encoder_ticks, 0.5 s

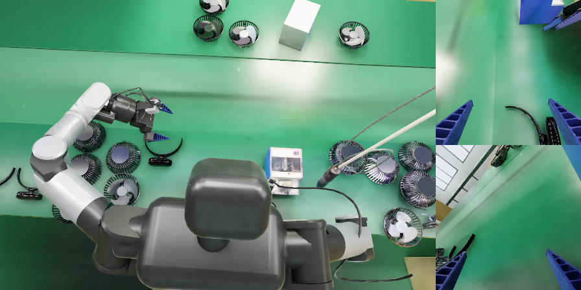R joints -20 -50 93 -111 77 65 71, 273 -88 66, 90 36 -26, 8 -72 -69, 103. L joints -65 72 -74 -70 -30 -64 11, 418 190 191, 0 -79 -62, -100 1 -1, 102. Camera -35 -11 1271, 34 1 -94, 6 -100 0
1826,1482,3110,785,2923,2790,2855,103,1306,2866,1209,1257,1704,1317,2171,102

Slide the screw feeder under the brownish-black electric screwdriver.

1767,1546,3029,814,2736,2759,2619,62,1306,2866,1209,1257,1704,1317,2171,103
